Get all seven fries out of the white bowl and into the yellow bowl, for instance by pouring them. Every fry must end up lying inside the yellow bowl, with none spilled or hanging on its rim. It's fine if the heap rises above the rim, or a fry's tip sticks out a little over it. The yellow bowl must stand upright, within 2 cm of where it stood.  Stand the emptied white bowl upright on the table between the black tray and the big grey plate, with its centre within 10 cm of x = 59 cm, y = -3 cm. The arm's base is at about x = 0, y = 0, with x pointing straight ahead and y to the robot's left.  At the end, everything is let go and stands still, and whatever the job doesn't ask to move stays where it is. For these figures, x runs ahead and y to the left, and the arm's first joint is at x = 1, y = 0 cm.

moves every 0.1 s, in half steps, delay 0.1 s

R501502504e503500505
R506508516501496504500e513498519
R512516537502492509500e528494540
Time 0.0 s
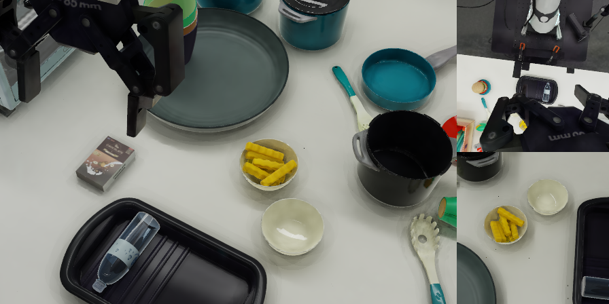C554 R471609335488594469407500536088e430528250

R523528563504488516500e547494568
R534542591505484520500e563496598
R543560615503482524500e576502631
R551580632501480525500e581512657
R560600643500478523500e580528682
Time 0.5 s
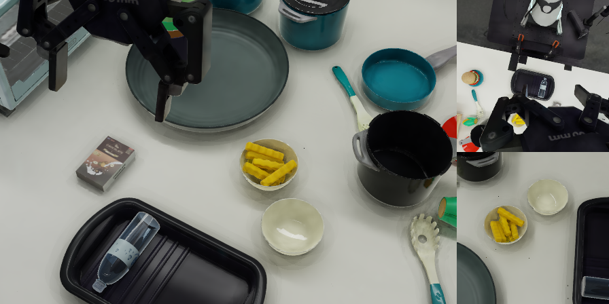C554 R475616345483594470405492529088e437528261

R569620648498476520500e573546699
R575640647497474516500e562566706
R582654645497472510500e546588712
R587664638495468503500e526608710
R589670630493464496500e508626700
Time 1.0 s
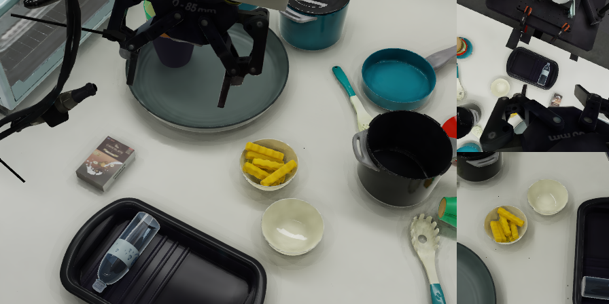C554 R487641367478591466403482514088e448536292

R590668620493460489500e493640688
R586662613492458483500e479650671
R582650603491454481500e467656649
R574634597490452478500e460654628
R565616590490452478500e457650604
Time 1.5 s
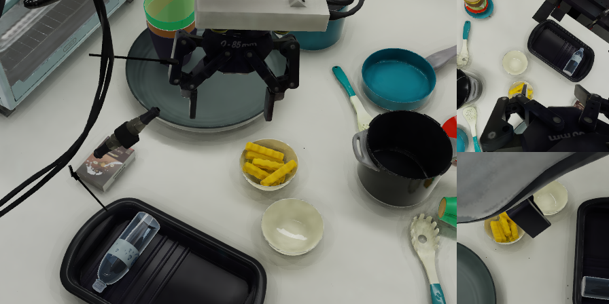C554 R500669383491590458401487494088e447556320

R555598583492456479500e459638584
R545578574493460481500e462620564
R538558561494466486500e470598545
R530536548497476491500e481572530
R521516535500484494500e489544517
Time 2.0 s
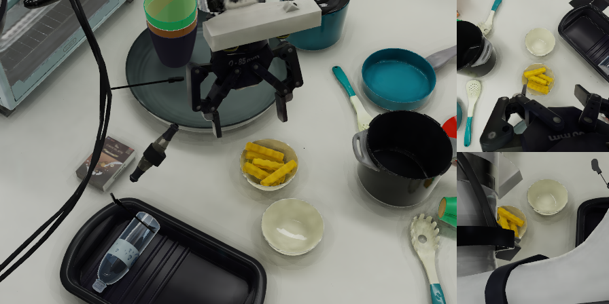C554 R508690394515587452406498467088e440578335

R517502526503492497500
R513496520
R509494517
R506496516
R503500511
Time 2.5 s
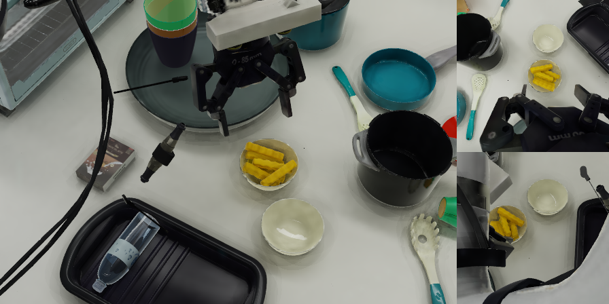C554 R510691397518586453407500463088e439582337

R502502507
R501504502
hold
hold
hold
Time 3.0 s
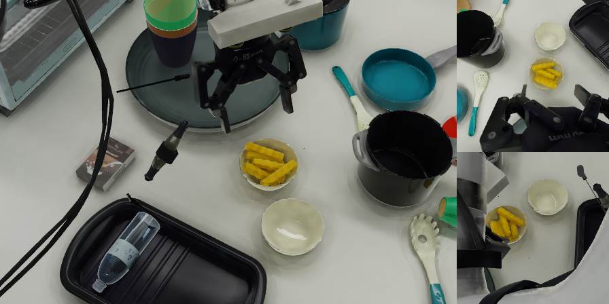C554 R511691398519587454407500463088e439583337

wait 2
R510506474
R520514445
R526522424
R524534411
R516540409
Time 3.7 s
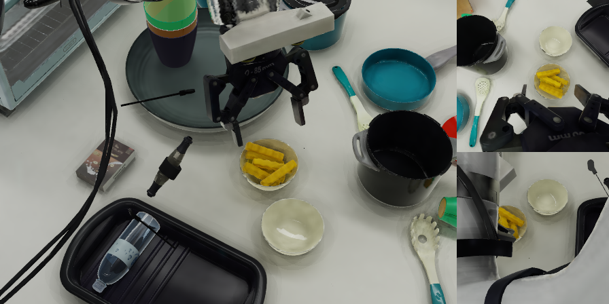C554 R516694393521586454408502462088e439583337

R510542411
R502544423
R496544436
R488536457
R483532472
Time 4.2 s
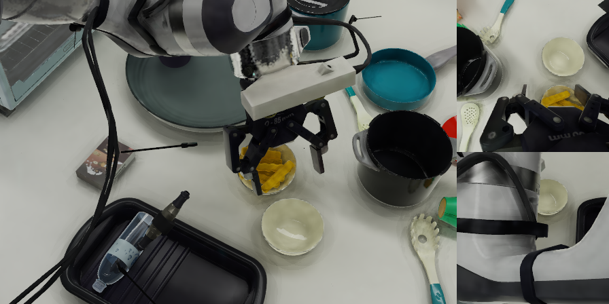C554 R521703380521586453407502462088e439582336

R477522493
R474516509
R473512521
R473508528
R474506530
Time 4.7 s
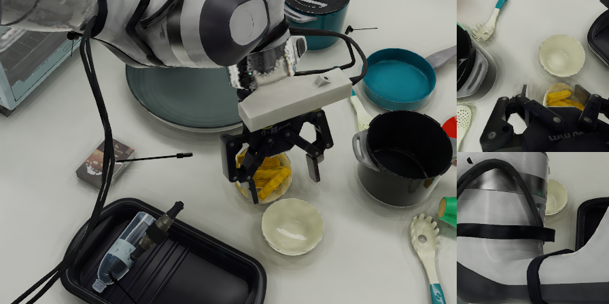C554 R520706380520587454408501462088e438582337

R477506520
R479506515
R478506510497506503500
R478506512497506503500
R478506512497506503500
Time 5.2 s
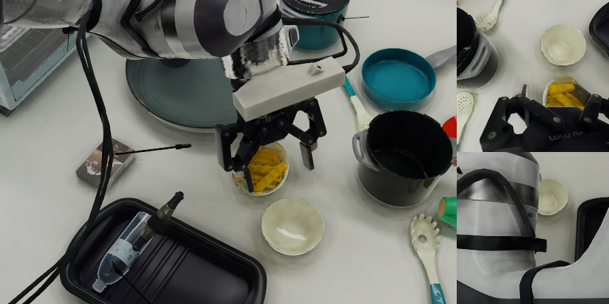C554 R518706385521587456408502460088e438584337

R480504511497506503500
R481504507497508503500
R482506505498508501500
R485506502498508501500
R486506498498508501500
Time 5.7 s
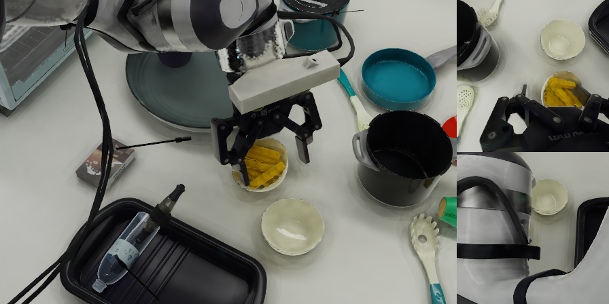C554 R517706387521587456409501459088e438585337

R487506496497508503500
R485504495497508503500
R487504496497508503500
R490504497498506501500
R495502496
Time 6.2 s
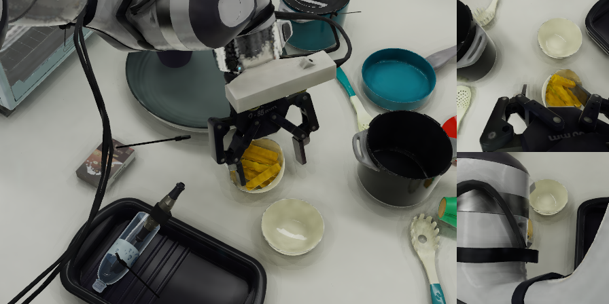C554 R515706387520587454408501461088e438586338

hold
hold
hold
hold
hold
R506496495
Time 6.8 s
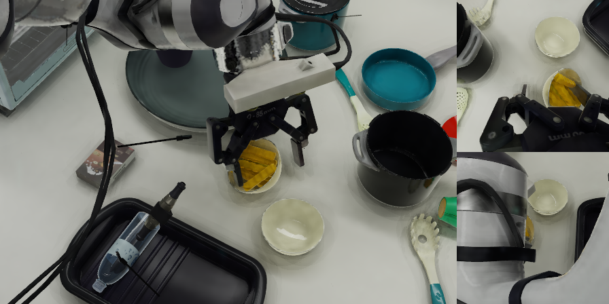C554 R515707387518587454407500463088e439586338

R507494490
R510492488
R511488484
R512484487
R512480489
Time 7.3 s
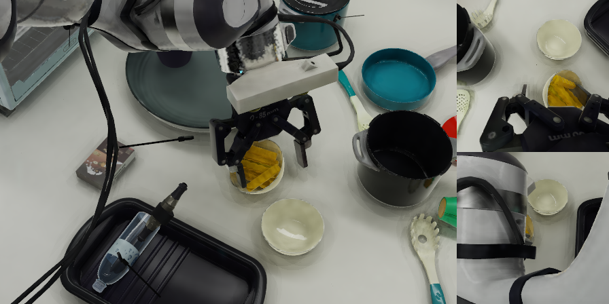C554 R516707387519586453407500463088e439586338

R509476490
R509472492
R506468493
R504464493
R500456492
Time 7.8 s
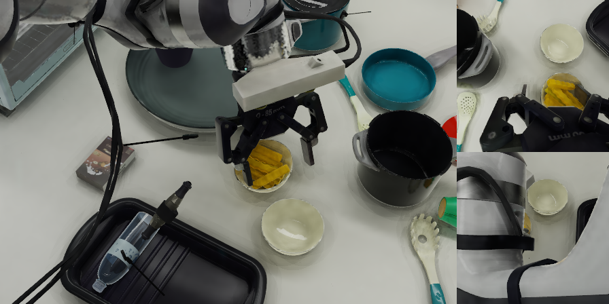C554 R518704386520586453407501463088e440585337

R498448493
R489432507501506504500
R481420523501514504500
R475430536501514502500
R472450544501514502500
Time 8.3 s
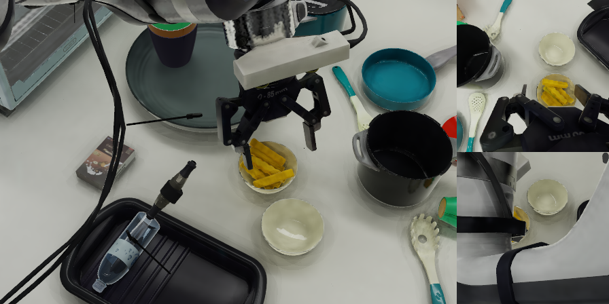C554 R518696388517586452406500467088e441582336

R476474539502512501500
R480490534501510502500
R483502528501508502500
R486506527501506502500
R488508526501506502500
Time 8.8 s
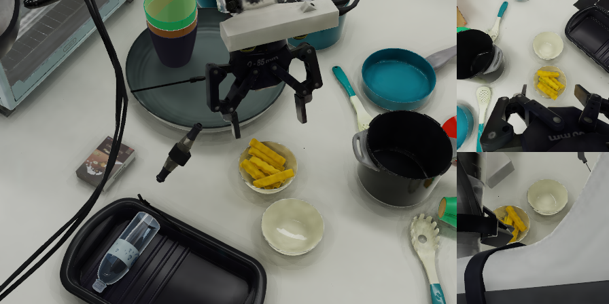C554 R514689394515586451404501472088e442582336

R486506527503506503500
R486506527503506503500
R486504525503504503500
R488506519
R490506514
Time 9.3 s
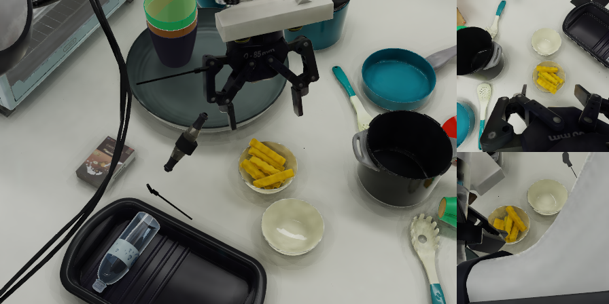C554 R513689396514586451403501475088e443585337

R491508510
R491508508
R491508508
R491506508
R494506507
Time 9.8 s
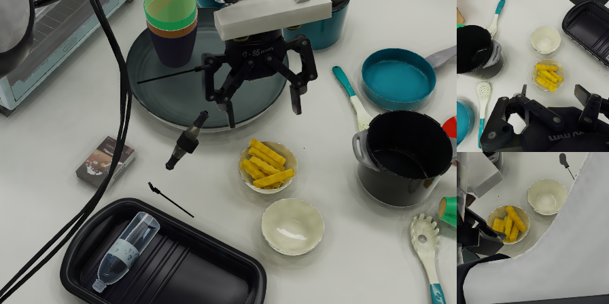C554 R512689397513586451403501475088e443585337

R496502505
hold
hold
hold
R502498499
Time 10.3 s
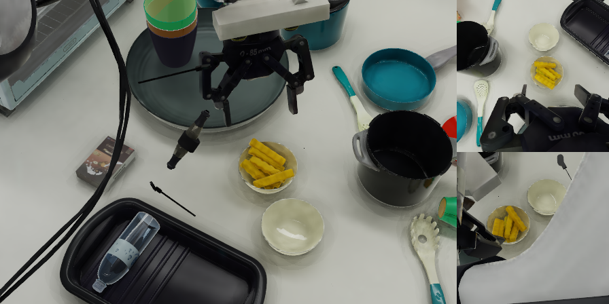C554 R511690398512587452403500476088e443586337

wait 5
R496528499
R494556498
R496576499
R499588502
R503578505
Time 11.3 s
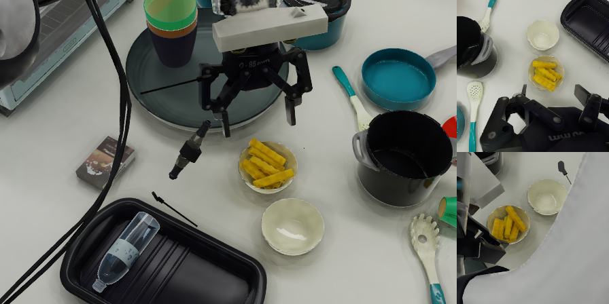C554 R511696397511586450403499476088e443589338

R505564506
R508540502
R509524497506502500500
R511512484506502500500
R510508472506502500500
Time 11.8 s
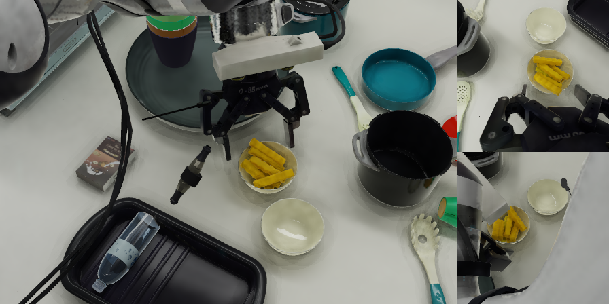C554 R511705395513585449403500475088e443595339

R509506463506502502500
R506500460506500502500
R503494461506500502500
R496490470506500502500
R493488473
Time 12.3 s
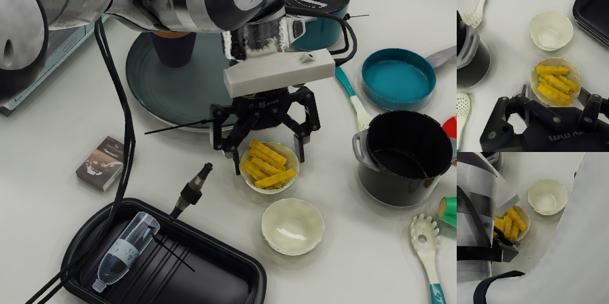C554 R515707390512585449403500476088e443593339

R491490474
R493490475
R493492473
R493492475
R492492479
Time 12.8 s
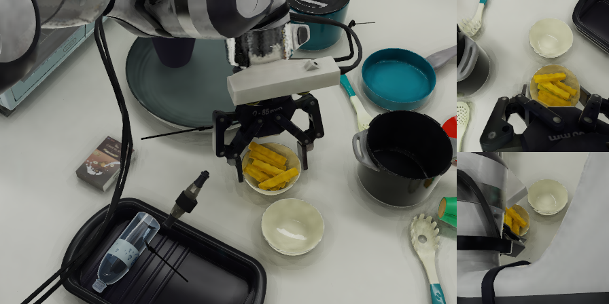C554 R515707387511585449403499477088e443590339

R490492485
R491492489
R490494491
R490494491
R491494489
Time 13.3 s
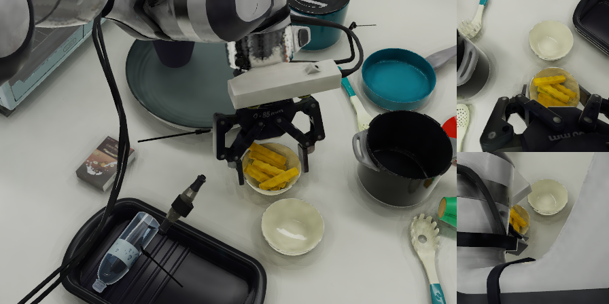C554 R515706386512586451403500476088e442588338

R492498483
R499500483
R502504486
R504504493
R502502499
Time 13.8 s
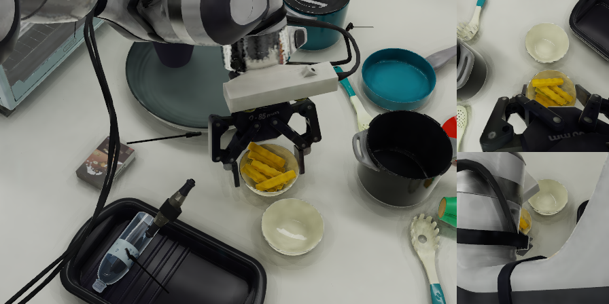C554 R514705385511587452403500476088e440585337

hold
R501502504
R501502504
R501502504
R501500504
R501500504
R503500505
R503500505
hold
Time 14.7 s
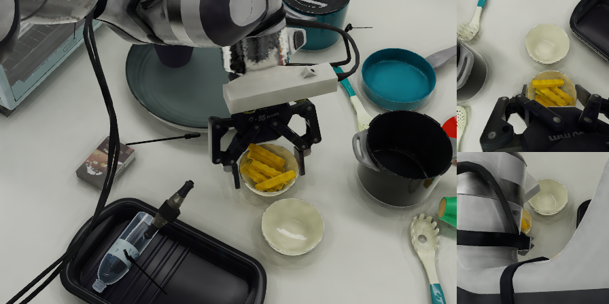C554 R514706384512586451403500475088e440585337

hold
hold
hold
hold
hold
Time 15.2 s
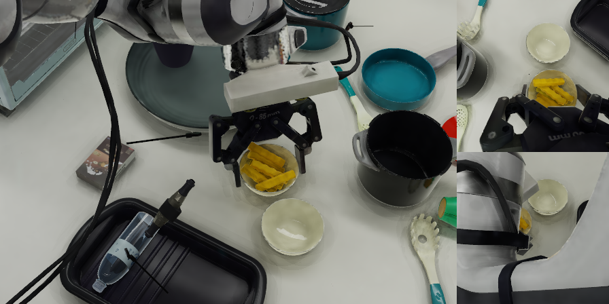C554 R514705385512587452403500475088e441585337

hold
hold
hold
R499502498500500500486
R499502498500500500486
R499502498500500500488
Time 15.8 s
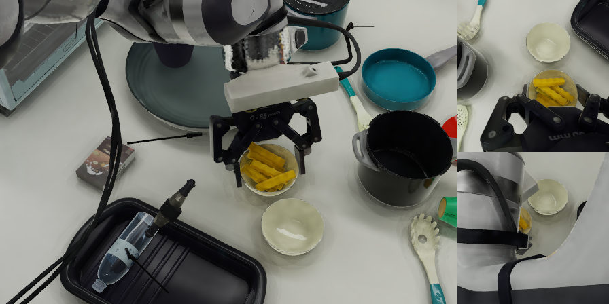C554 R514706385512587452403500476085e441585337

R499502498500500500491
R499502498500500500491
R499502498500500500491
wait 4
R499488498
R499472498
R501454498504486501490
R501436498508472502490
R492428493511460505490
R481430488515454506490
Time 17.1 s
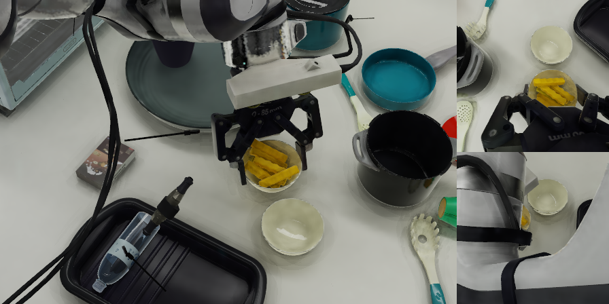C554 R516702385515587453405500470083e440583336

R469444476516452509490
R460458465516450511490
R455472455515448513490
R451478452513448512490
R461480461512462510490
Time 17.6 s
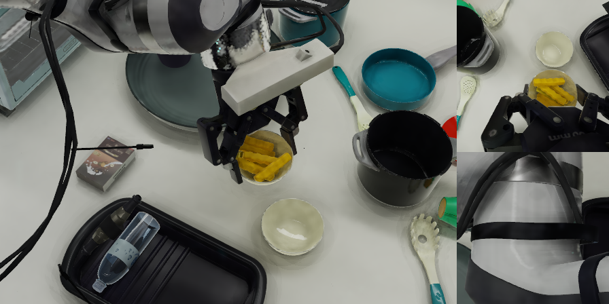C554 R513697384523591464415501447083e434570331

R460480465509464511490
R465480471509466511490
R468482474510466509490
R472482481510474509490
R473482484510476509490
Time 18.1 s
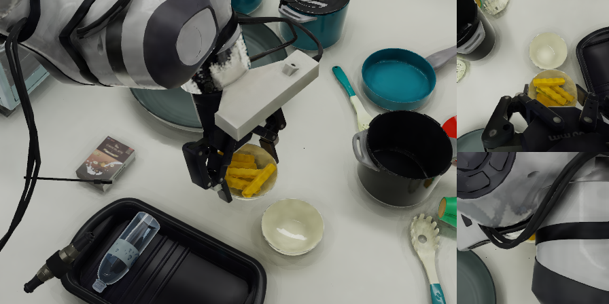C554 R507696378526593474429500430083e431561325

R475484486510474509490
R475484486510470509490
R475484486508472509490
R476484489509464511490
R478484491511458514490
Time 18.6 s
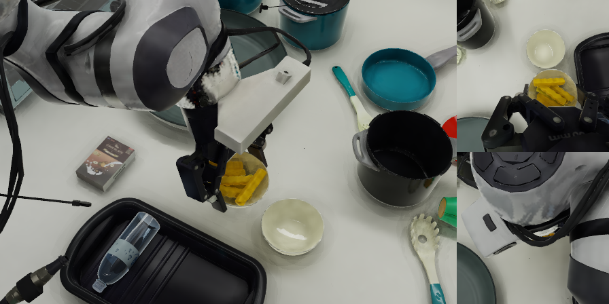C554 R504696376526594479439499421083e432556322

R481484494509466513490
R487484494507478511490
R492482498507486506490
R496482501507490504490
R496486501507492504490
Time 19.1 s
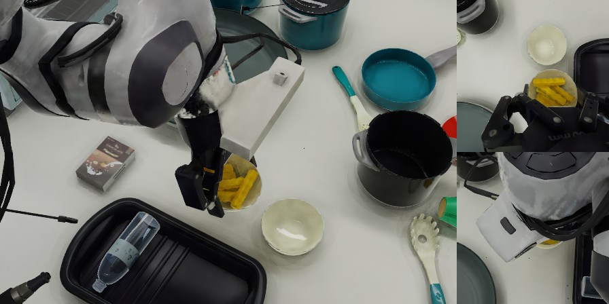C554 R502696375524596484450498413083e434553319

R496486501505492504490
R498488499505494504490
R498490499
R498494499
hold
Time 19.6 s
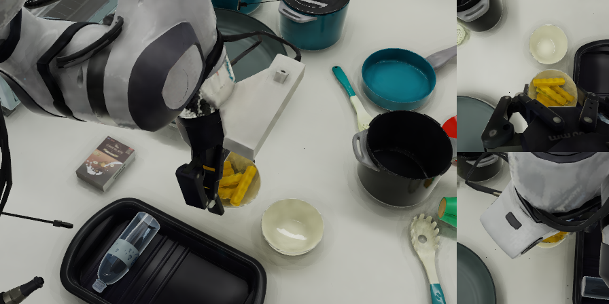C554 R502694375523597488453500412083e435551317

hold
R502504501
R502504501
R504504501
R504504501
R504504501
R504504501
R504504501
R504504501
R504502501
R503502503
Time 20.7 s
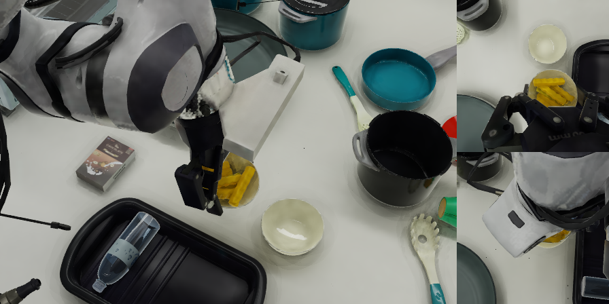C554 R501694375522597488454500411083e435550316

hold
hold
R501498504
R501498504
hold
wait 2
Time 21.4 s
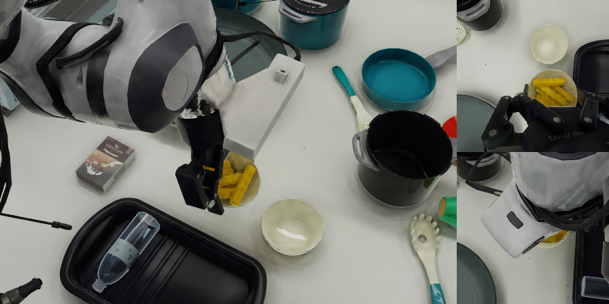C554 R502694375523597488454500411083e436551316

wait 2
R510500495506502514490
R521500492514502529490
R529498488522500544490
R534488485527500550490
R526478489531498551490
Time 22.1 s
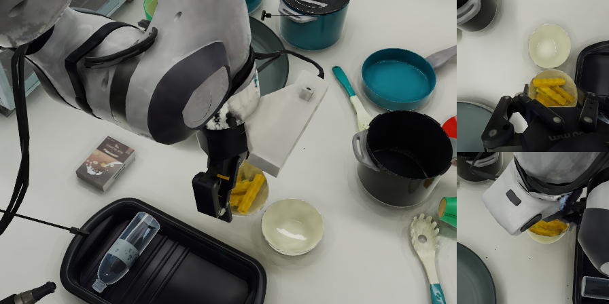C554 R505697374510599493452499412083e444551315

R511474493530498553490
R494474500530496553490
R488476507532494553490
R485478510532494553490
R484478512532496553490
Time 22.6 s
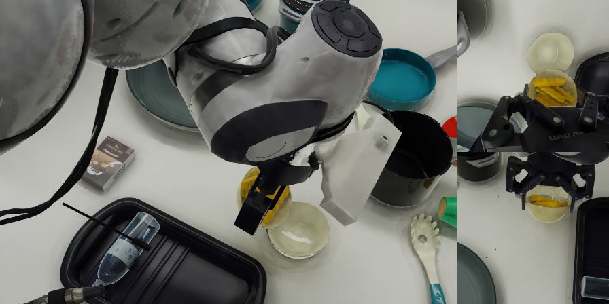C554 R510696370479597510451499413083e461549308

R488482511531496551490
R492486512531496551490
R495490515531496551490
R497492516533496551490
R499490516533498551490
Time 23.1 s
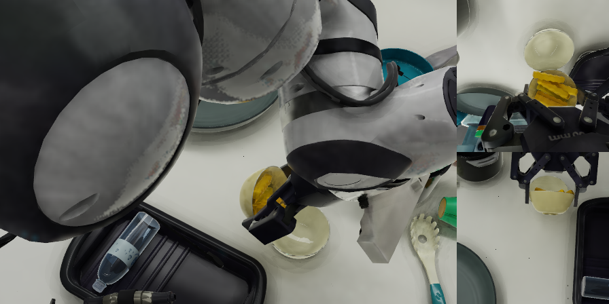C554 R510692369450583525452498412083e473553304

R501490517533498551490
R501486517535498552490
R503484518535498552490
R506480516535498552490
R508478517533498549490
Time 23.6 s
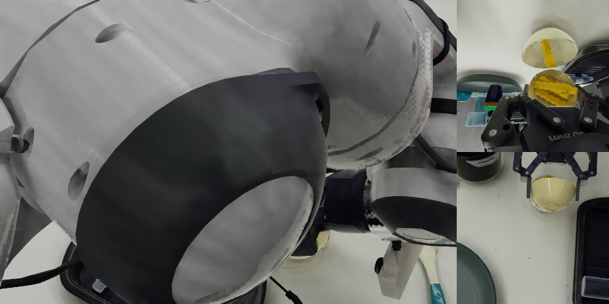C554 R510690369427558538452497412083e487564302

R508470517529500542490e571572471
R508462517526500533490e555554470
R503452518518498522490
R497444516513498512490
R494454515508498507490
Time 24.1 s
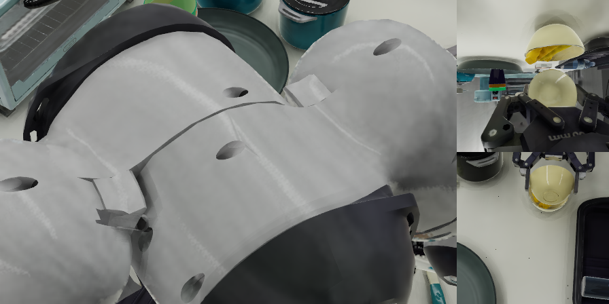C554 R512686369418536545452499412083e498574298

R490464514505498504490
R489472509
R490474505
R491476503
R491476503
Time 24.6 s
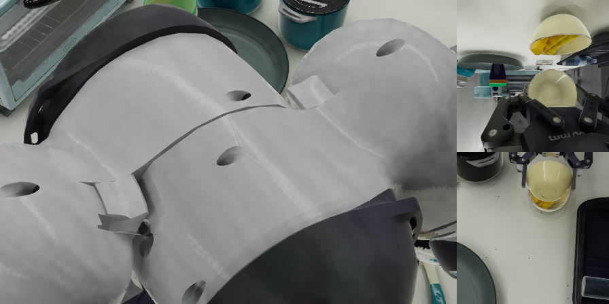C554 R512684370417534545453500412083e498574298

R491480503
R493486504
R495492503
R496496501
R496500499
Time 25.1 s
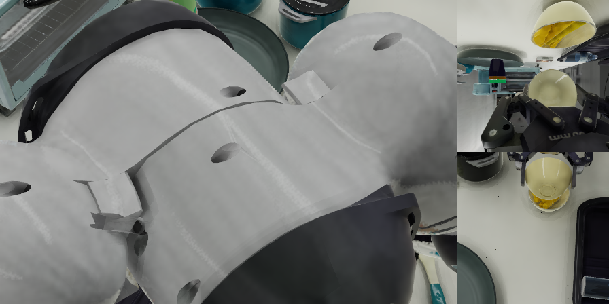C554 R511681371417533544453500412083e498573298

R497500497
hold
hold
hold
hold
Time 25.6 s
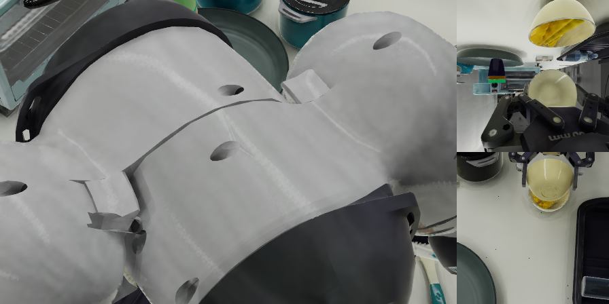C554 R511681371417532545453500412083e497572298

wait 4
R496512505492500485490
R491522508485500473490
R485522514478498460490
R475518515474496453490
R471512514471494450490
R471510508469494449490
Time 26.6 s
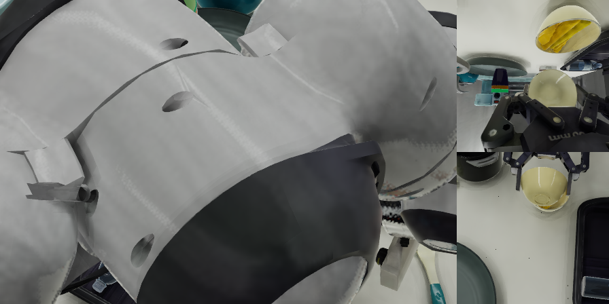C554 R510684374424549543451501413083e491565299

R474510503469496449490
R479514500469496449490
R482514497471496450490
R486516498471496450490
R487516500471496450490
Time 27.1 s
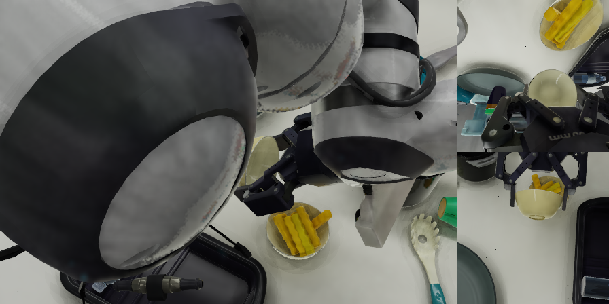C554 R506686378443575532452500412083e476554303

R489514501472496448490
R491514503472496448490
R493514504474496448490
R496514507474498448490
R498514508475498449490
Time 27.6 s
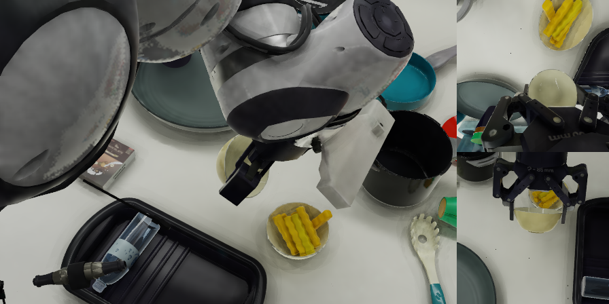C554 R503690379468593517452499412083e464548305

R502516509475498449490
R501516511475496449490
R502516513475496449490
R506520516475496449490
R509526519477496450490
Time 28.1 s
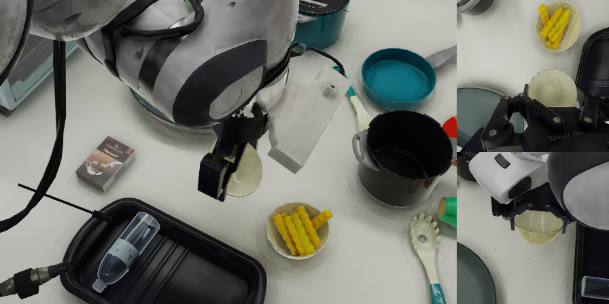C554 R501692379497600500452498412083e452548310

R513532520478496448490
R515534521476496447490
R518534524477494445490
R523534530477494445490
R526534531475494445490
